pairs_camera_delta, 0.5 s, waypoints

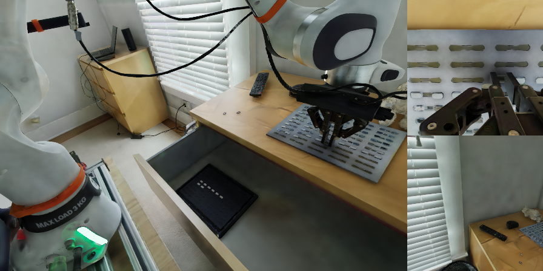R 335 11 534, 15 78 61, -64 -39 66, 14. Camera 407, -16 -78 -60

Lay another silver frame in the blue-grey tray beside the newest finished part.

position x=+2 y=-1 z=+1 rotation rx=-0.2 ry=+0.4 rz=+0.1 grip=-10
